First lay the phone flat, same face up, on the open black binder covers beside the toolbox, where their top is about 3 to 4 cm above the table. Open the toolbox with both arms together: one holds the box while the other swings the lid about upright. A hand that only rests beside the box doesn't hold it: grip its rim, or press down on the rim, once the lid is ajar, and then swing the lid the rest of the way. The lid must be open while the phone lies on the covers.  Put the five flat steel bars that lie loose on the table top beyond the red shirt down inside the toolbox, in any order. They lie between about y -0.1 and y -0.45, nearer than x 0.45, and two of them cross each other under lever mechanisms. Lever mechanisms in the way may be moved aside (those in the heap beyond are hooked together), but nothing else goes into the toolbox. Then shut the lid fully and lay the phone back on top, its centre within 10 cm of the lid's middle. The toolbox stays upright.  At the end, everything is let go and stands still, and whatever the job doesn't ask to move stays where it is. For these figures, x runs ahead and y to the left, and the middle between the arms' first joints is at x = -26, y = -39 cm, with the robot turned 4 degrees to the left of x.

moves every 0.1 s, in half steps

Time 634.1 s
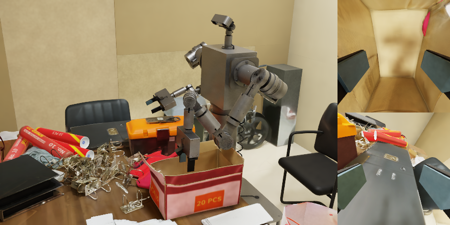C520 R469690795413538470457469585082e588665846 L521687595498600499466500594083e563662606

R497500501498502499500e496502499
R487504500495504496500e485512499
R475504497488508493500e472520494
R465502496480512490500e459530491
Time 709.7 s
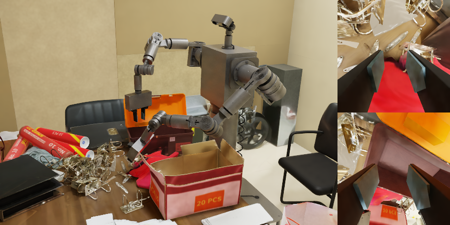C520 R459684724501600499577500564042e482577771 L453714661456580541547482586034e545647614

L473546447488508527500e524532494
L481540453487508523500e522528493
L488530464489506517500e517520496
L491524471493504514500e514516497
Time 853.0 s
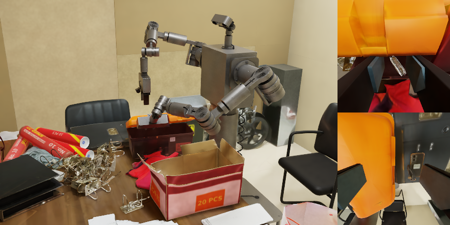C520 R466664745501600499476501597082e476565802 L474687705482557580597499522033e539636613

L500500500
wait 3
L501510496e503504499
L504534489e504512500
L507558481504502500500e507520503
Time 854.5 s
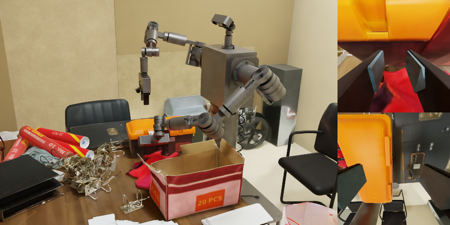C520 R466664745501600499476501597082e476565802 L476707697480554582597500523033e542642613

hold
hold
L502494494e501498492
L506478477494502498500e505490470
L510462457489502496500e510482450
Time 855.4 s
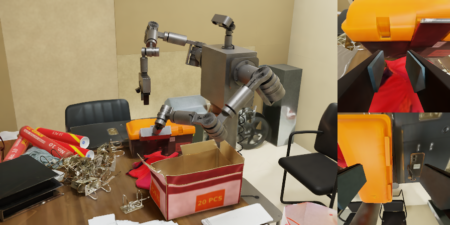C520 R466664745501600499476501597082e476565802 L479696686482562577597500523033e546638600

hold
hold
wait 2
R494508504e496506505
R484530520498498499500e483524523
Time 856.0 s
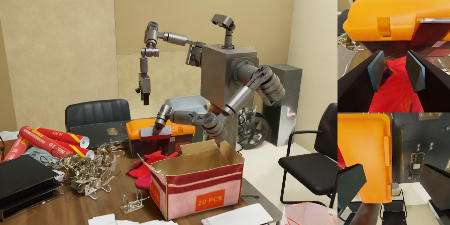C520 R465666747501600499476501597082e474567804 L479696685482562577597500523033e546638600

R475560540494498498500e470548551
R470586557491498497500e464570574
R474602576489496496500e466584592
R486610591489496494500e476590604
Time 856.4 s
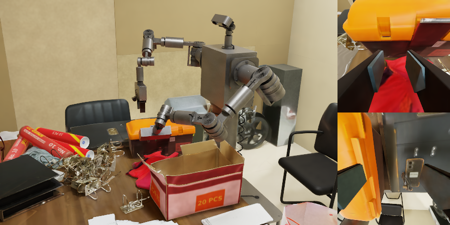C520 R459684760502600492473509596082e468581820 L479696685482562577597500523033e546638600

R502614599491494495500e489592609
R516606600491494497500e503584606
R527590593493496495500e515566597
R531572582495496496500e521552580
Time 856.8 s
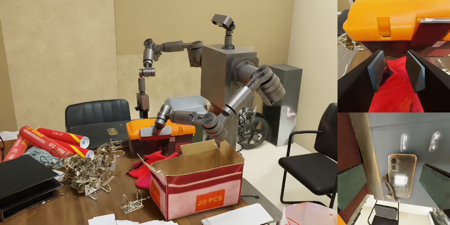C520 R462705780505599486469515594082e469597840 L479696685482562577597500523033e546638600

R529552564494496498500e521536563
R520528539e515518540
R509512516e505506515
R503504503
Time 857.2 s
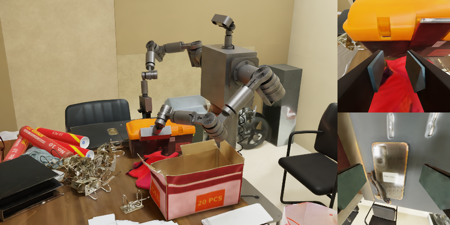C520 R465710787506598484468517593082e472601848 L479696685482562577597500523033e546638600

hold
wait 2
R499522497e496516492
R498566493e489546479
R505574493e490552475
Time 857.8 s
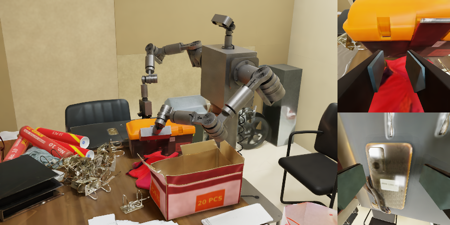C520 R465718786506598483468518593082e471606846 L479696685482562577597500523033e546638600

R508536496e496526488
R505508498
hold
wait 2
R501502496503500499500e497504490
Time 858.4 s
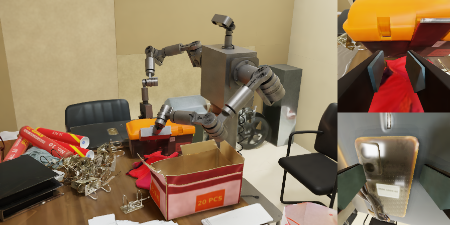C520 R466721785506598484468517593082e470609844 L479696685482562577597500523033e546638600

R501504485508500501500e491510473
R501504481509500503500e490510469
R502502488e496506483
R501500496
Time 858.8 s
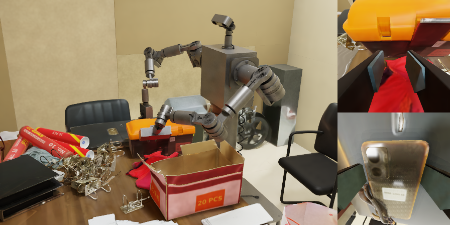C520 R466722782505599488468513594082e469610840 L479696685482562577597500523033e546638600

hold
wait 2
R500502500506500502500e497504490
R503506499513498505500e492510476
R503506497513496505500e493512474
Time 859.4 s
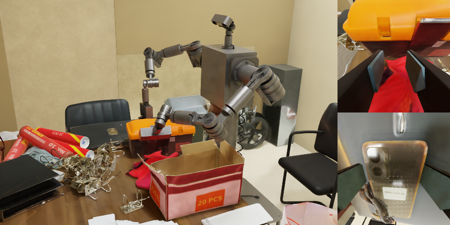C520 R466721782503600492467509594082e468610839 L479696685482562577597500523033e546638600

R501512498512496507500e491514471
R509512476505492504500e492514469
R505510498e497508486
R504522484504494501500e493516472
